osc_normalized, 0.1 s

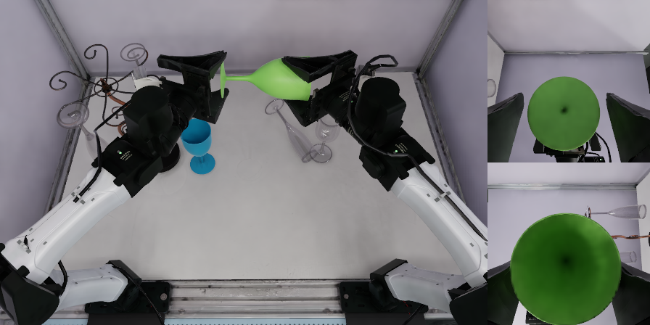R 322 -75 424, 83 55 -2, -2 -1 -100, 82. L 330 64 427, 93 -37 -3, 2 -2 100, 90. Camera -184 2 958, 51 2 -86, 0 -100 -3

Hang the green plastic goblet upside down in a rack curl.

[0.003, -0.001, 0.000, 0.000, 0.000, 0.000, -0.50, 0.000, 0.000, 0.000, 0.000, 0.000, 0.000, -1.00]
